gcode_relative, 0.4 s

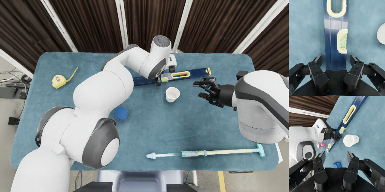R 502 -243 268, 45 54 -71, -45 -55 -71, 54. L 676 -85 20, 0 0 -100, -98 -19 0, 70. Camera 251 -23 853, 35 0 -94, 3 -100 1

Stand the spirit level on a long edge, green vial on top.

T1 G91 G1 X0.0 Y0.0 Z0.0 A0.0 B0.0 C0.0 S54.2
T2 G91 G1 X0.3 Y0.4 Z1.2 A0.0 B0.1 C-0.1 S9.0
